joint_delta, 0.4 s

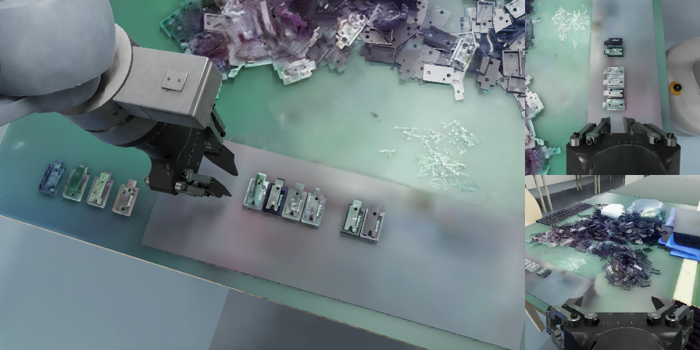R joints -117 72 70 134 25 -29 -30, 300 -345 162, 79 19 -58, 23 -97 0, 103. L joints -26 -59 87 -76 -35 17 50, 493 72 26, -8 -30 -95, -97 26 0, 21. Camera 309 -17 697, 27 8 -96, 3 -100 -7

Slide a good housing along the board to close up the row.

L510500485503509506505498
